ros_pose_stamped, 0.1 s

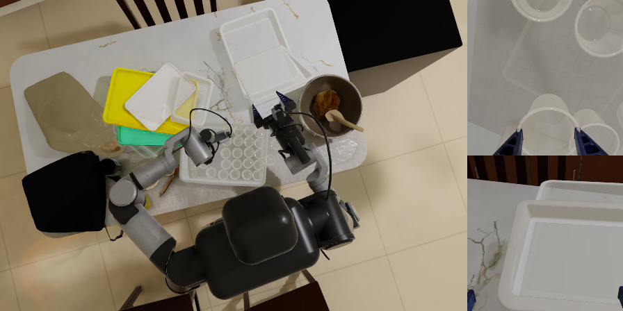R 436 -235 162, 95 12 -29, 13 -99 2, 103. L 345 56 75, 1 -10 -100, -100 -9 0, 40. Camera 185 -8 1410, 8 -3 -100, -36 -93 0
right_pose: {position: {x: 0.4357, y: -0.2351, z: 0.1622}, orientation: {x: -0.801, y: -0.055, z: -0.595, w: 0.031}}
right_gripper: {position: 0.1034}
left_pose: {position: {x: 0.3448, y: 0.0564, z: 0.0745}, orientation: {x: 0.737, y: -0.674, z: 0.038, w: 0.032}}
left_gripper: {position: 0.0396}

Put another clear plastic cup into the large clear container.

left_pose: {position: {x: 0.3438, y: 0.0578, z: 0.0609}, orientation: {x: 0.738, y: -0.674, z: 0.036, w: 0.032}}
left_gripper: {position: 0.0381}
